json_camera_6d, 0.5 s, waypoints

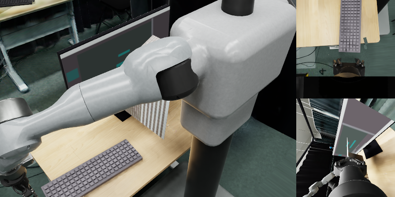R 112 -207 1236, -96 21 17, 26 53 81, 2. L -428 382 1072, 9 69 72, 63 52 -58, 76. Camera 1044, -1 -74 -67
{"right": {"position": [0.112, -0.207, 1.236], "rotation": [-0.079, -0.819, 0.568, 0.257, 0.534, 0.806], "gripper": 0.002}, "left": {"position": [-0.428, 0.382, 1.072], "rotation": [0.772, -0.503, 0.387, 0.629, 0.522, -0.576], "gripper": 0.076}}

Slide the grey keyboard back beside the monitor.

{"right": {"position": [0.112, -0.207, 1.236], "rotation": [-0.079, -0.819, 0.568, 0.256, 0.534, 0.806], "gripper": 0.000}, "left": {"position": [-0.423, 0.390, 1.083], "rotation": [0.780, -0.493, 0.385, 0.620, 0.522, -0.586], "gripper": 0.077}}
